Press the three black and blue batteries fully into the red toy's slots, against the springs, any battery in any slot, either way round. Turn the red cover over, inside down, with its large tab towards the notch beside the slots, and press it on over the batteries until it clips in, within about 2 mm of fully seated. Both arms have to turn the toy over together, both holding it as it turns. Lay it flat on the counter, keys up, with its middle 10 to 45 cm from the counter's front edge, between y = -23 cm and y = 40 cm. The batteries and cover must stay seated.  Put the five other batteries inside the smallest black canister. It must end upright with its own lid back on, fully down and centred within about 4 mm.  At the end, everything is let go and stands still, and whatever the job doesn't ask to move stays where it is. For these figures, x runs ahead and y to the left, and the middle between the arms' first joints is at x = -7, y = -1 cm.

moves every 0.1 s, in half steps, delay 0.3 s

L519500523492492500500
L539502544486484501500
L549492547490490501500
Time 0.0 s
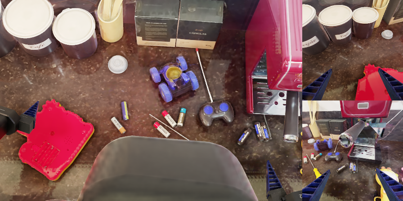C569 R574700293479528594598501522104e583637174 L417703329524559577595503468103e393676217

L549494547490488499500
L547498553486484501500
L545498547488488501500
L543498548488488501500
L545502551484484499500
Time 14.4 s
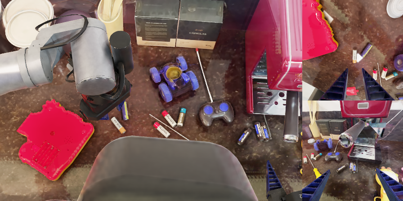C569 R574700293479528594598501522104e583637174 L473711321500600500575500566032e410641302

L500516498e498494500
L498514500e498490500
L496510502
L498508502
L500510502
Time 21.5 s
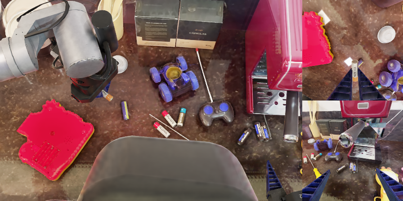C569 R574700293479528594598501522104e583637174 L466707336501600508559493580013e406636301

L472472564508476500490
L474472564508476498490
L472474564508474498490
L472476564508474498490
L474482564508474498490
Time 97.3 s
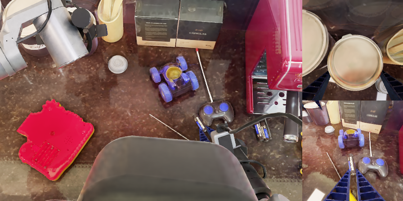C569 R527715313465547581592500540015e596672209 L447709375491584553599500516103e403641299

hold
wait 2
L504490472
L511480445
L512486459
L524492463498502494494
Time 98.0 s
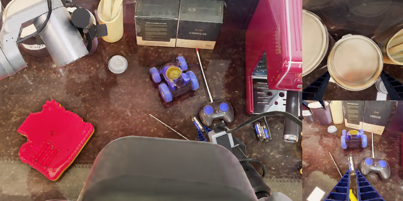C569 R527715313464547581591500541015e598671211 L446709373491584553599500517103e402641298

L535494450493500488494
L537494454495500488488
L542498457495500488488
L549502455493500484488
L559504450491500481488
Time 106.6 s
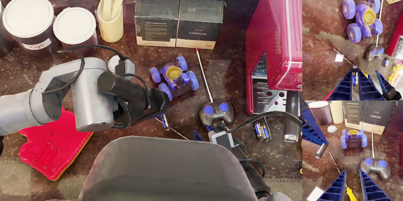C569 R527715313464547581591500541031e598671211 L501711319544588517586453522013e409662293

L437508482493524514490
L445506491495518512490
L449506489495518512490
L437508484493522516490
L447508489495516512490
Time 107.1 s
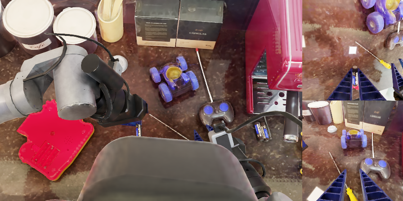C569 R527715313464547581591500541031e598671211 L487713314535594504593465507013e402657292

L447508487495518512490
L435510482491524517490
L447508487493516514490
L449506487495516512490
L437508482493524514490
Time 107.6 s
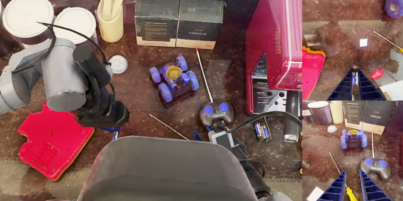C569 R527715313464547581591500541031e598671211 L472715309522597492597477489013e399653292

L447508487493518512490
L447508485493518512490e488468503
L435508482493524516490e486460503
L445506489495518514490
L447508485495518512490
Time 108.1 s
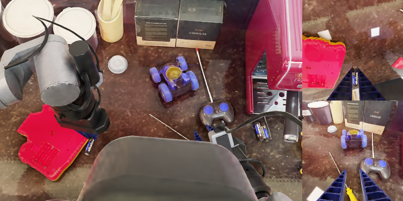C569 R527715313464547581591500541031e598671211 L459716305509598483595486473013e396650291

L441508483493520514490
L449508485493516512490e492472502
L459510492496512508490e492468502
L460508500498510508490
L468508500498508506490
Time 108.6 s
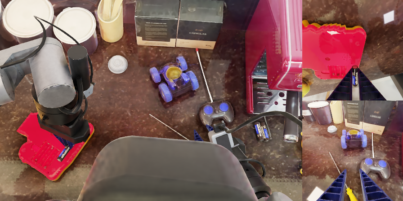C569 R527715313464547581591500541031e598671211 L445718300494597476590495456013e393644291

L472506502498506504490
L476506499498504504490e496480500
L480506499498502504490e498478504
L484504503500502504490
L486504503500502502490
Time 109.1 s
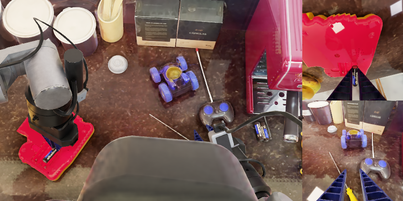C569 R527715313464547581591500541031e598671211 L437720300488596475587498450013e392640291

L488504503500504502490
L488504501
L488504499498502502490e500482504
L488502499e502480504
L494500504
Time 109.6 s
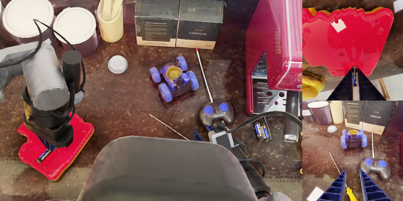C569 R527715313464547581591500541031e598671211 L434721300486596476585499447013e391637291

hold
hold
hold
L498504500
L498508498
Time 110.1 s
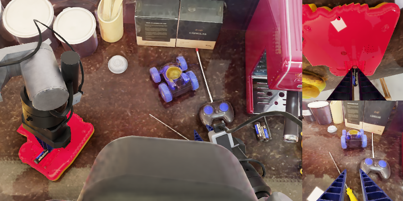C569 R527715313464547581591500541031e598671211 L433721300485596475585500447013e391636291

L498510498
L498510496
L498510496
L498510494
L498510496
L500510500e506494506
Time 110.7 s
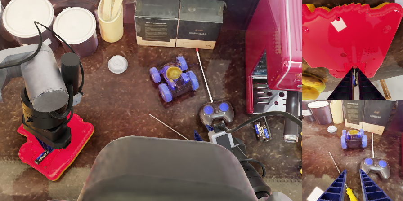C569 R527715313464547581591500541031e598671211 L433723300485596475585500447013e391636291

L502510502e506492508
L500506504
L500504502
hold
hold
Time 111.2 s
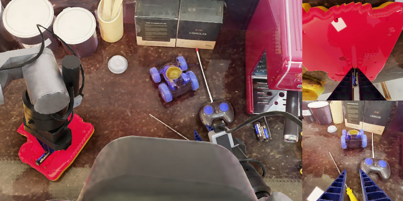C569 R527715313464547581591500541031e598671211 L433725300485596475585500447013e392636291

hold
L500500500500500500514
L500500500500500500507
L500500500500500500505
hold
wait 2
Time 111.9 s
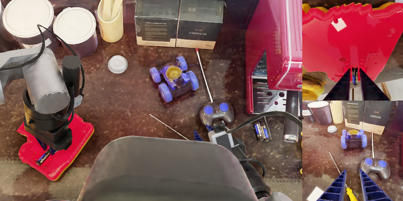C569 R527715313464547581591500541031e598671211 L433725300485596475585500447020e392635292

hold
L500472500
L500444500
L494458494512500495488
L487488483521500489488
L491500479512500491494
L493500478510502493500
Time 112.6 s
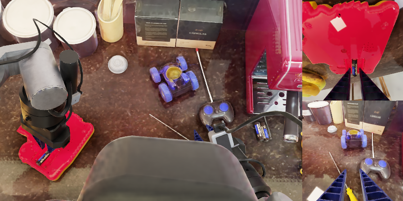C569 R527715313464547581591500541031e598671211 L432718300486597478585500448014e390632289

L493500482513500491500
L489498479512500491500
L495498486506500496500
L497500488506500496500
L497500490508502496500
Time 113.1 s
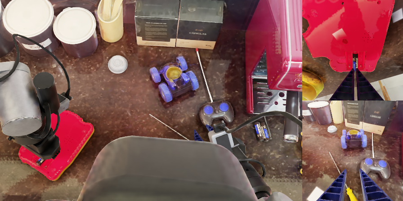C569 R527715313464547581591500541031e598671211 L430718296494599490585500448007e381626280

L493500486508500496500
L495500488506500496500
L493500486506500496500
L495500488506500496500
L495500488
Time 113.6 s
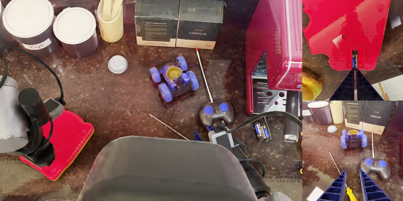C569 R527715313464547581591500541031e598671211 L429718294498600497585500447007e378622274

L498500494
hold
hold
hold
hold
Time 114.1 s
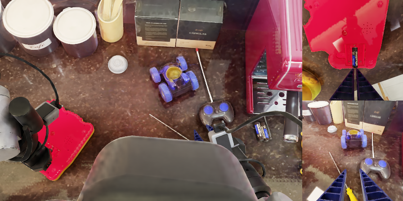C569 R527715313464547581591500541031e598671211 L428718292500600499585500447007e376620271

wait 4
L502502500
L502508502
L502512502
L500510502
L500508504
L502508506
L502510508
L502510508
L502512508
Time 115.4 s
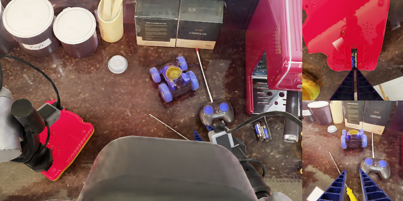C569 R527715313464547581591500541031e598671211 L429721293500600499585500447007e377622272

L504510506
L504508508
L503508510
L500510506
L498510504
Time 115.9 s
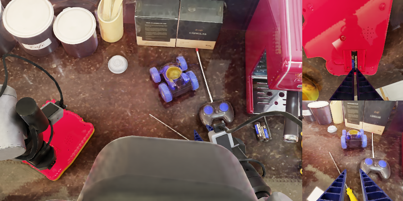C569 R527715313464547581591500541031e598671211 L430723294500600499585499447007e377624274

L498506502
L498506502
L500508502
L500510500
L500500500
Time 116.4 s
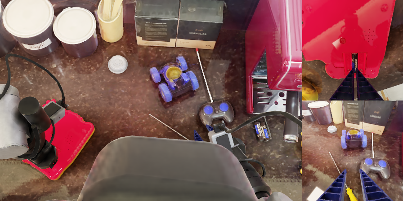C569 R527715313464547581591500541031e598671211 L430724295500600499585500447007e378625274

hold
hold
L500498500
L500496500
L500496500
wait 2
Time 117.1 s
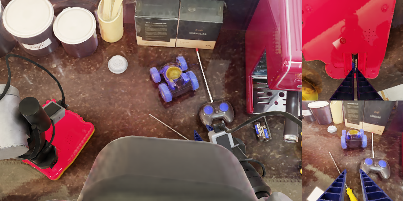C569 R527715313464547581591500541031e598671211 L430724295500600499585500448007e378625274

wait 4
L493460490502500500525
L487420481502500500525
L491442490504502500514
L500484500
hold
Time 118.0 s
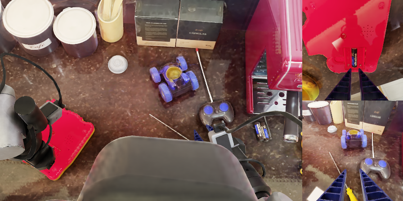C569 R527715313464547581591500541031e598671211 L428716292500600499585500448030e377622272

hold
hold
R506498504502502502500e496500492
R525498515508510504500e480506469
R558502525514522505500e454512439
R591512519516530503500e433508414
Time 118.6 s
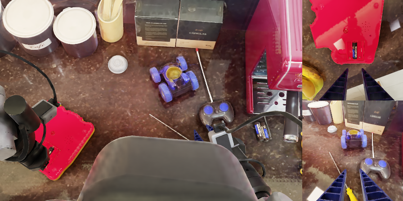C569 R527715314464546581591500541031e595671208 L428713292500600501585501447031e376617269

R622526501514534497500e420498403
R643538475509536489500e412486403
R641542454505532486500e415478415
R617540443501526486500e428476434
R577528455499516488500e454482461
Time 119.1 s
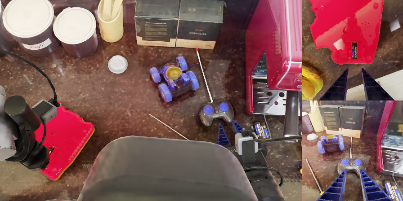C569 R551717316486534593598495517031e582672192 L428714292500600501585500447031e376617269

R531514478498506494500e481492485
R508502496
hold
hold
hold
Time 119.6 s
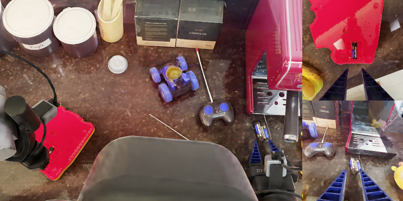C569 R567723308499534594599487505031e571668181 L428714292500600501585500447031e376617269

R500502502
R498504506
R496506508
R496506504
R498506504
R496506506
R496508508500502500500
